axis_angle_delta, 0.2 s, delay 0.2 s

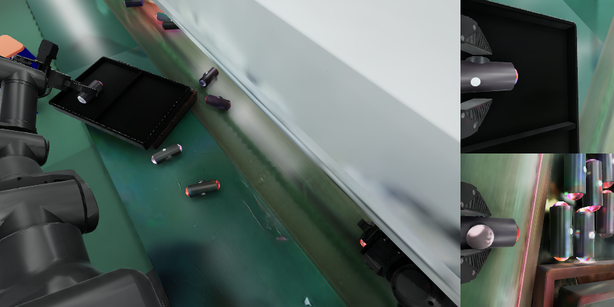R 631 -114 36, 54 9 -84, 17 -98 1, 44. L 118 904 92, 49 28 -83, 48 -88 -2, 63. Camera 180 -1 764, 30 43 -85, 82 -57 0

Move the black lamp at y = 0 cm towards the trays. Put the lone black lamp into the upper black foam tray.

right position: -6.7 7.1 3.3; rotation: 0.10 -0.22 0.97 21.2; gripper: 1.0
left position: 1.2 -4.3 4.7; rotation: 0.24 0.10 -0.97 4.1; gripper: 6.5
